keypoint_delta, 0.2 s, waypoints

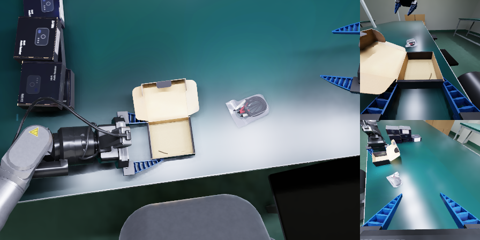R 338 890 337, -71 64 29, 28 -12 95, 101. L -59 1022 165, 94 31 13, 13 0 -99, 91. Camera 1037, 0 98 21, 100 0 0

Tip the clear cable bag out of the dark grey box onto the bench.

R500499501500501494501500503 L500500500502500490499499510
